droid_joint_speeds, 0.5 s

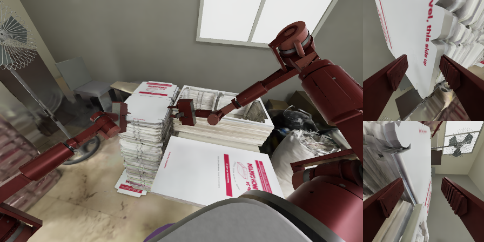R joints 25 63 -61 -97 -48 37 77, 682 -282 213, 77 57 -29, 25 14 96, 57. L joints 15 93 -18 -62 -33 54 49, 771 -28 180, 68 -36 -64, -56 30 -77, 49. Base. Head -28 40. Camera 91 -24 692, 66 -38 -65, -46 -89 5

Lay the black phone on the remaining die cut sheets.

[0.86, 0.06, 0.00, 0.06, 0.17, -1.75, 0.25, 0.02, -0.06, -0.18, -0.03, -0.35, -0.12, 0.26, -0.02, 0.47, 0.000, 0.000, -0.002, 0.00, 0.00]
